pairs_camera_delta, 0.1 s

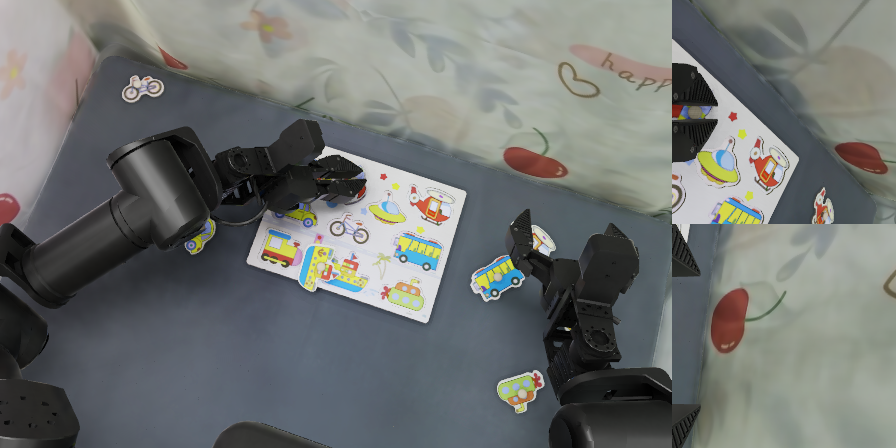R 317 -12 907, 14 -65 75, 98 17 -3, 108. L 27 -71 1024, 67 -6 74, 33 92 -22, 12. Camera 1015, 0 -24 -97

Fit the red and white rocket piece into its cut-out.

L: position x=-1 y=+3 z=+6 rotation rx=-0.4 ry=-0.2 rz=+0.2 grip=-12
